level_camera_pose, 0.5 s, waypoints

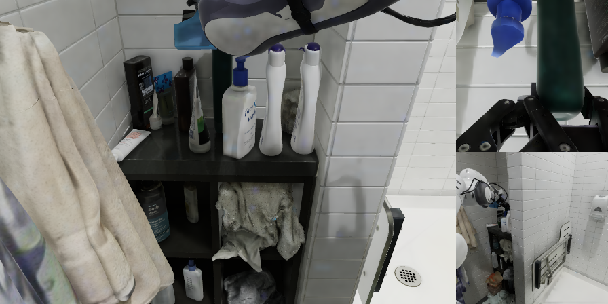R -12 183 736, 7 68 73, -100 0 10, 45. Camera 522, 0 53 85, 100 1 0
R497546434507568573400500510045

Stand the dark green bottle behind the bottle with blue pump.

R500545436507568573400500510005
